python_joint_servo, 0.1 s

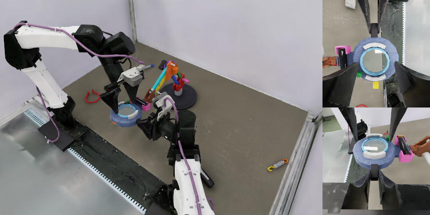R joints 37 37 13 19 -51 5, 106 -58 193, 3 100 -6, 99 -4 -16, 16. L joints -56 78 77 -59 28 24, 112 21 230, -14 -64 -76, -99 3 16, 79. Camera -230 -399 776, 54 42 -73, 60 -80 -1
right.servo_j([0.647, 0.646, 0.235, 0.331, -0.882, 0.080])
right.gripper.move(0.016)
left.servo_j([-0.983, 1.356, 1.350, -1.032, 0.482, 0.421])
left.gripper.move(0.079)

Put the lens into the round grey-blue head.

right.gripper.move(0.000)
left.servo_j([-0.982, 1.359, 1.356, -1.042, 0.477, 0.427])
